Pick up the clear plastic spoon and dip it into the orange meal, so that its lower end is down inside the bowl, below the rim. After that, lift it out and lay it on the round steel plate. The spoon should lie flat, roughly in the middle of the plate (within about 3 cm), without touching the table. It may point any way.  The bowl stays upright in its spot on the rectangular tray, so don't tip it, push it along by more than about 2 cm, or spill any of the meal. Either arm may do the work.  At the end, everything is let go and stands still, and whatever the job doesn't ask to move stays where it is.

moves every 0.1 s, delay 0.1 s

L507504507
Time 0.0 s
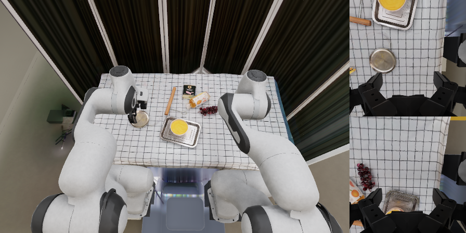C562 R574714360501600500499500400085e570631242 L449716365500600498497498400085e444629249

L513509514500501500500
L521514523500502500492
L523516525500502500492
L523515525500503500490
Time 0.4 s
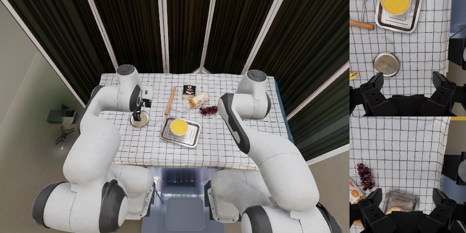C562 R574714360501600500499500400085e570631242 L456721372500600499495499400077e444626257

L522516524500503500495
L522517524500503500492
L521518524500503500495
L522518523500503500493
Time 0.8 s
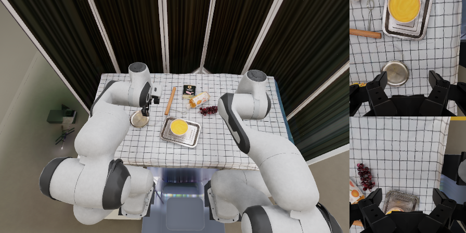C562 R574714360501600500499500400085e570631242 L465728381500600499490499401067e446623271

L521518524500503500500
L521519523500503500492
L521520523500503500495
L520521522500503500492
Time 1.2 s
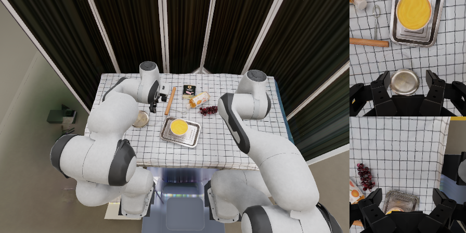C562 R574714360501600500499500400085e570631242 L474736390500600499485499401057e448622286

L519522522500503500495
L519523522501504500490
L519523522501504500500
L519524520500504500492
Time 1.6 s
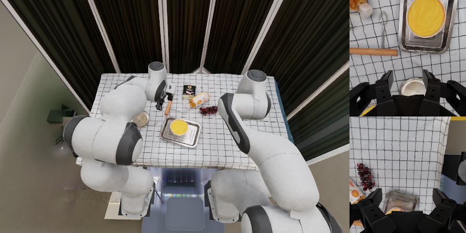C562 R574714360501600500499500400085e570631242 L482745399500600499479500402047e451624300

L517525520500503500500
L517526520500503500493
L517526519500503501500
L516527518500503501493
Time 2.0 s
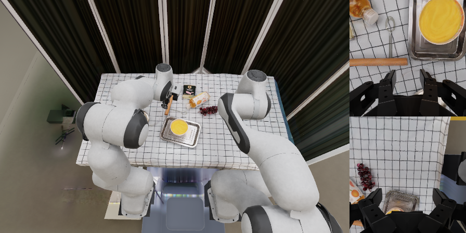C562 R574714360501600500499500400085e570631242 L488756406500600499475499403038e454628313

L516528518501503500495
L514530516501503500495
L513530515500503500500
L511529513
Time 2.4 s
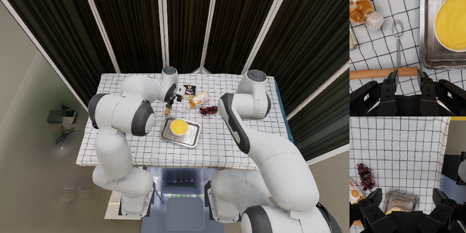C562 R574714360501600500499500400085e570631242 L494768412500600499471499404032e458634324

L509525511500502500500
L506519508
L504515506
L503513504
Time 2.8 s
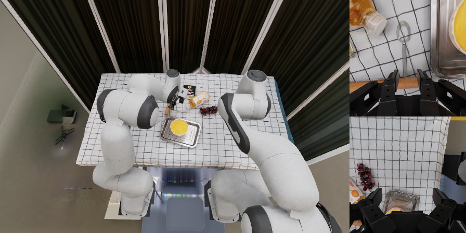C562 R574714360501600500499500400085e570631242 L497776415500600499469499405032e460640332

L502513503
L502511503
L501507503
L501506502
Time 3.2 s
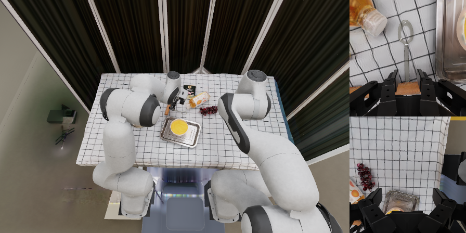C562 R574714360501600500499500400085e570631242 L498780416500600499469499405032e461642335

L501507501
L501508501
L501509502
L501505502
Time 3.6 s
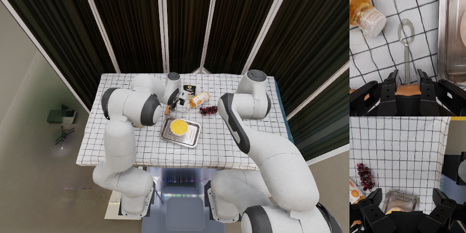C562 R574714360501600500499500400085e570631242 L498783416500600499469499405032e461643336

L501502501
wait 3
L500503500
L500506500
L500509500
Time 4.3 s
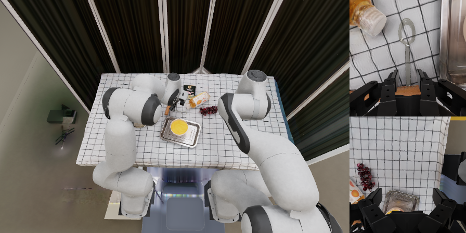C562 R574714360501600500499500400085e570631242 L498784416500600499469499405032e462644337

L500509501
L500507501
L500507501
L500506501
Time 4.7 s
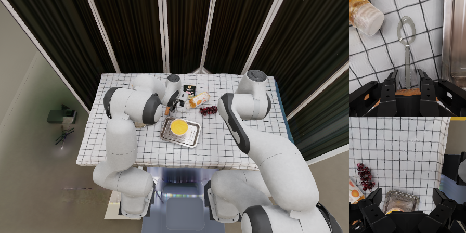C562 R574714360501600500499500400085e570631242 L498787416500600499469499405032e462646338

L500506501
L501504501
L501504501
L501504501
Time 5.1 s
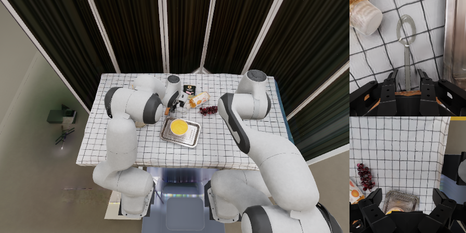C562 R574714360501600500499500400085e570631242 L498789416500600499469499405032e462646339

L500504501
L500505501
L500506501
L500507501
L500500500
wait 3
L500500500500500500468
L500499500500500500468
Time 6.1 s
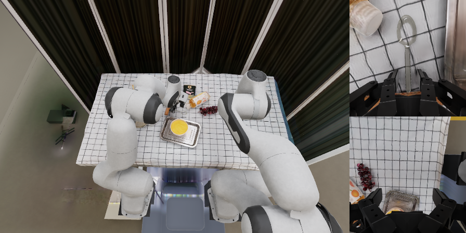C562 R574714360501600500499500400085e570631242 L498789416500600500469500405028e462647339

L500500499500500500472
L500500499500500500482
L500500499500500500491
L500500499500500500492
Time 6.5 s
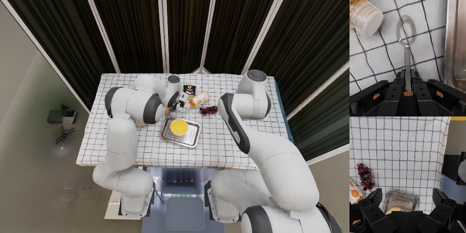C562 R574714360501600500499500400085e570631242 L498789416500600500469500405008e463646339

L500500500500500500492
hold
L505498498
L510496496
L512486495
L510477495
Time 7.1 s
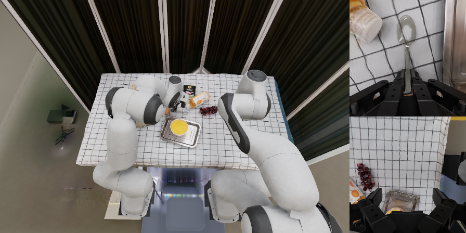C562 R574714360501600500499500400085e570631242 L501787414500600500469500405008e463645337

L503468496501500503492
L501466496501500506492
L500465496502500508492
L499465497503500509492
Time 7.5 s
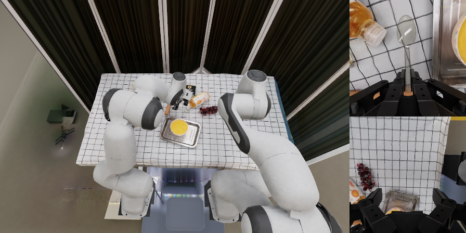C562 R574714360501600500499500400085e570631242 L502774412493600502468499405008e464639329

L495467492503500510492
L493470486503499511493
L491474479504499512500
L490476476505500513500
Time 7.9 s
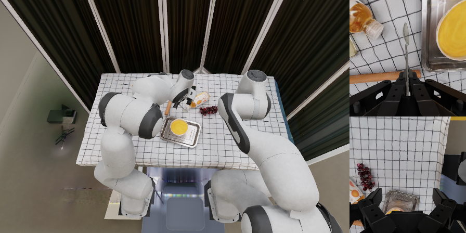C562 R574714360501600500499500400085e570631242 L500762407478597507469499405001e464634321

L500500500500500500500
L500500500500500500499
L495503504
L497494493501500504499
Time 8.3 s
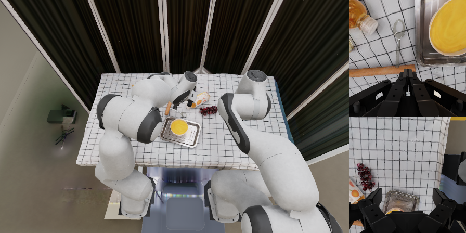C562 R574714360501600500499500400085e570631242 L497761405473596508469499405001e464632318

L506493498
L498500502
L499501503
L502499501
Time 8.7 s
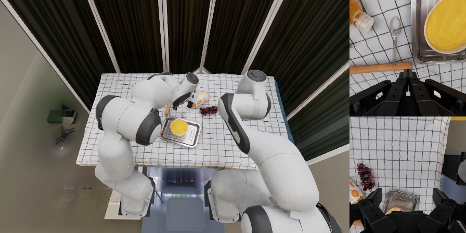C562 R574714360501600500499500400085e570631242 L498760404473596508469499405001e464631317

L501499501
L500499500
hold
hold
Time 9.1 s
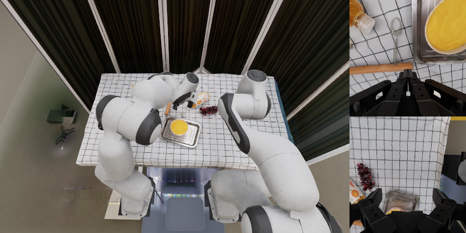C562 R574714360501600500499500400085e570631242 L499759405473596508469499405001e464631317

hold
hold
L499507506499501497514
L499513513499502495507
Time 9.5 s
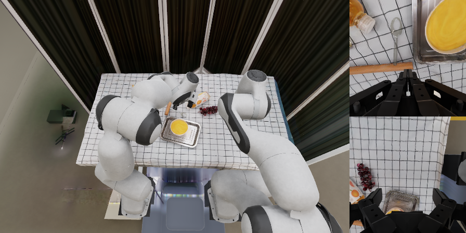C562 R574714360501600500499500400085e570631242 L499760405474596508469499405004e464632318

L499522519498504491514
L500527519497505489506
L502527513496504488517
L501523509496504490510
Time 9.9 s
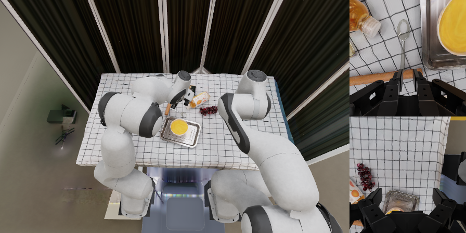C562 R574714360501600500499500400085e570631242 L498770412488599504463500407021e463636325

L502516506497503493507
L502512504499502495500
L501511503499502496500
L501511502499501496500
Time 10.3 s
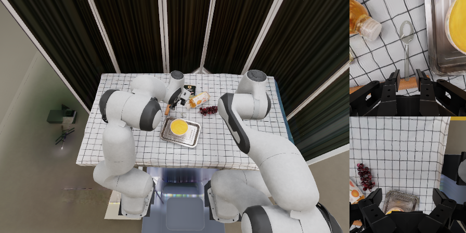C562 R574714360501600500499500400085e570631242 L498776413496600501460500408028e462639330

L501509502499501497500
L501505502
L502505501
L501507501500500499500
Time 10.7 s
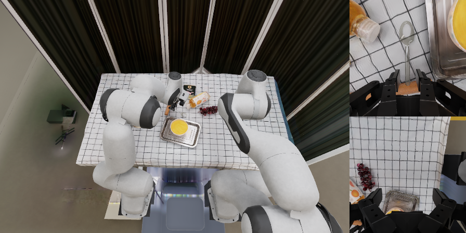C562 R574714360501600500499500400085e570631242 L499778414499600500459500409028e461641333

L500509501
L500507501
L501503501
L501500501
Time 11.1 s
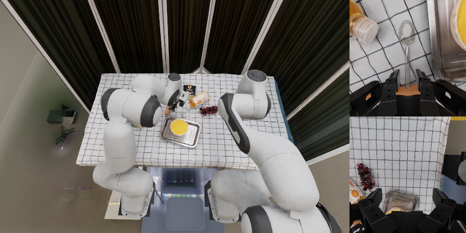C562 R574714360501600500499500400085e570631242 L499781414499600500459500409028e462642334

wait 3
L499503501
L499506501
L499507501
L499507501
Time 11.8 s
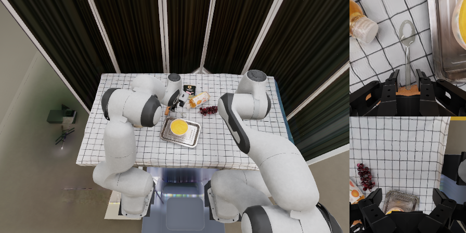C562 R574714360501600500499500400085e570631242 L499783414500600500459500409028e462642335

L499506501
L499506500
L500507500
L500507501
